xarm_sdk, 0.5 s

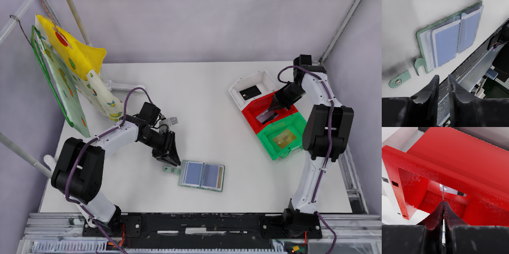R 445 -288 64, 19 22 -96, -75 -60 -29, 0. L 214 86 70, -11 -68 -73, -12 -72 69, 12. Camera -134 2 972, 48 3 -88, 1 -100 -3
right.set_servo_cartesian([445.3, -288.4, 64.0, -163.3, 2.9, -50.2])
right.set_gripper_position(4)
left.set_servo_cartesian([214.3, 85.5, 69.9, 136.5, 0.1, -9.4])
left.set_gripper_position(119)

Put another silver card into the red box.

right.set_servo_cartesian([447.7, -288.5, 68.2, -161.3, 1.1, -50.1])
right.set_gripper_position(221)
left.set_servo_cartesian([214.1, 85.6, 69.9, 136.5, 0.1, -9.4])
left.set_gripper_position(120)
